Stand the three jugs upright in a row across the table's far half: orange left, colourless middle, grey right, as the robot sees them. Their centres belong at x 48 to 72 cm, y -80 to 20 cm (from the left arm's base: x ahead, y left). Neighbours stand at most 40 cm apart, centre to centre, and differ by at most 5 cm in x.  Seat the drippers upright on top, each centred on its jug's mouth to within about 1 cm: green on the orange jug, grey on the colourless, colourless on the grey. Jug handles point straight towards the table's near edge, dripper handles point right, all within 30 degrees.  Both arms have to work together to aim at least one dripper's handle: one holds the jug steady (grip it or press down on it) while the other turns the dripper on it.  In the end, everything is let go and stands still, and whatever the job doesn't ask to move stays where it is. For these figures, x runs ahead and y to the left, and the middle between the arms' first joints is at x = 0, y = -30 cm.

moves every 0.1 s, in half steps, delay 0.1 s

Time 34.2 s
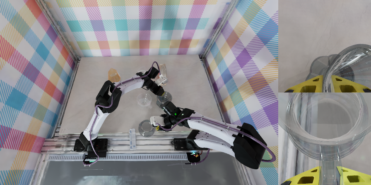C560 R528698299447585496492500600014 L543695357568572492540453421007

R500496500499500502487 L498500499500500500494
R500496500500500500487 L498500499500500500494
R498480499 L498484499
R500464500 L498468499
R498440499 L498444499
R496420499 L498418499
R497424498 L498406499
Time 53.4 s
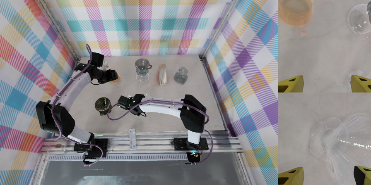C560 R503688332511586549549452573053 L456662367530585543593464507050

R491536526 L462530437482548497500
R493528520 L471528441484542495500
R496524515 L459530437481542496500
R497514510 L461532431479548494500
R498512506 L475530436479542494500
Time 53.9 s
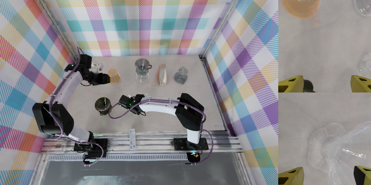C560 R502692335510586550549452573053 L446665362538586533593464489050

R499512504 L465536437478542493500
R501512506 L465544434473548492500
R502510504 L476540442474542491500
R500508500 L466536442473542492500
R497504498 L464526441477546490500
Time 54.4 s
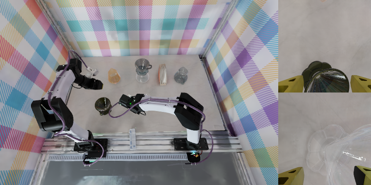C560 R502693337510586550550452572053 L435671355543588519589463472050

R496502495 L475516449480540490500
R498502496 L467524443477540488500
L467526438474546488500
L476522445477538488500
R500500500500500500460 L491530448477530490500
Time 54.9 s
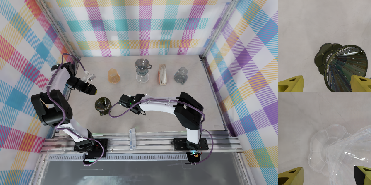C560 R502694336509587549550453573053 L424677349547588503579460454050

R500500500501500498460 L509538452479524492500
R500498500501500498465 L515534456478516493500
R500498500501500498486 L514532458476510492500
L512520467479506494500
L512516471479506494500
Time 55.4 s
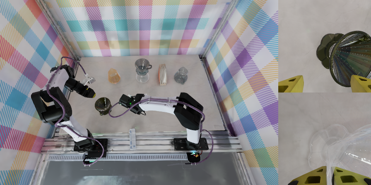C560 R502694336509587549550454573004 L424680346548588499575459448050

L512516471479504494500
L512516471479504494500
R500482503 L510512473481502496500
R500466503 L510504473484502495500
R499450504 L510500477488502496500
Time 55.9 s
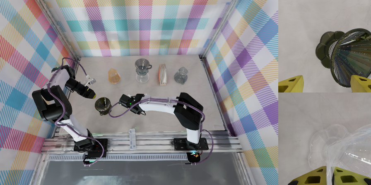C560 R502694336509587549550454573004 L424682345548587495574456449050

R500442503 L508498483492502497500
R504444501 L506500489494500498500
R508446499 L502500497
R508450499
R507450500
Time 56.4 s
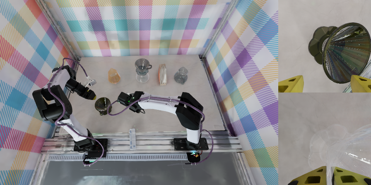C560 R501689337510587548549453574004 L425682342550586490573452451050

R506448499
R504446501
R504446501504500505497
R504446501504500505497
R504450501504500505497
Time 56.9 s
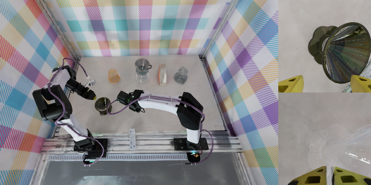C560 R501686337511587548549453574004 L425682342550586490573452451050

R504452501505500506497
R503456500505500506497
R504456501505500506497
R504456501505500506497
R504456501505500506497
R502460501505500506497
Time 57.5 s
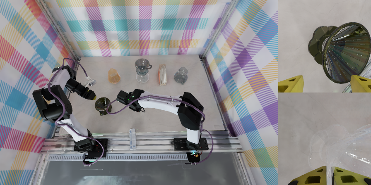C560 R502685336511587548549453574004 L425682342550586490573452451050

R500472503504500505497
R500488503
hold
R502504501
R499504502
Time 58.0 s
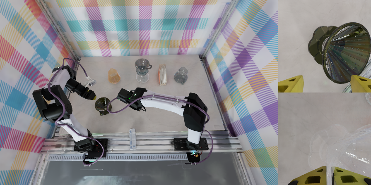C560 R502680336509587549550454573004 L425682342550586490573452451050

R499504502
R499504502
R500504503
R499504502
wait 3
R499504502
R499504502
R500504500
R498504499
R500504500
hold
R511482508498498499497 L507514500
R524458515498494499497 L514530498
R538438526500490500497 L521546496
R552424531499486502497 L528558489
R559410531499482504497 L530560490
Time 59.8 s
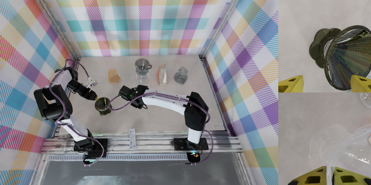C560 R505677340510586549547452574004 L427686343549587490573453450050

R539430514498484506497 L522542494
R539444514496480505497 L518534496
R544456518494478505497 L515530496
R555454526494474505497 L519534492
R544462518495480506497 L517526490
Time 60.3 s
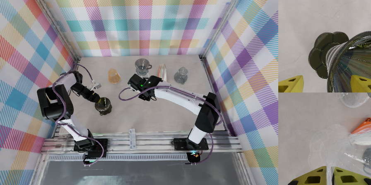C560 R515666347507586551541451577004 L430692342548587491573454450050

R542472517495476506497 L514518491
R541484518494472508497 L510512490
R551486528494470508497 L511512488
R535482526499478512497 L510510487496498495500
R527480528502474514497 L511510486496498495500
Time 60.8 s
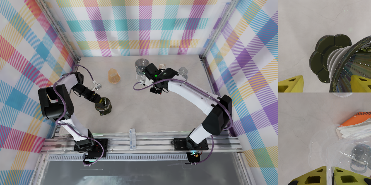C560 R530662355505588548534453582004 L430694343548588492574455450050

R524484531501468516497 L508508489
R539484539501466516497 L506502495
R526482532504474515497 L504498501
R520482530505470516497
R518484533505466516497
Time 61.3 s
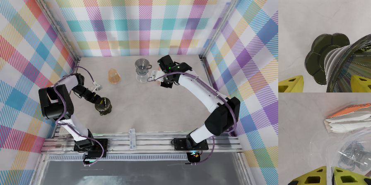C560 R542661362501589546526455586004 L431695341549586491573453451050

R533484542504464518497
R524484535506472515497
R517482538508470516497
R512482544508466516497
R527480558508464519497
